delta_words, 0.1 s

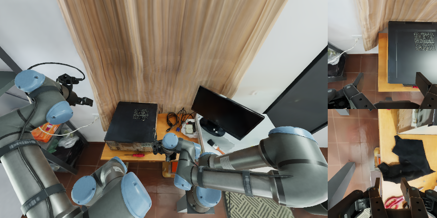R 53 880 354, 0 98 19, 3 -19 98, 38. L -430 542 486, 0 88 47, 100 0 0, 88. Camera 1075, 2 76 65, 100 -3 0

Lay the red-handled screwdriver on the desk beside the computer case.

R right 15 up 8 near 1 tipaway 0 close 1 L right 0 close 1
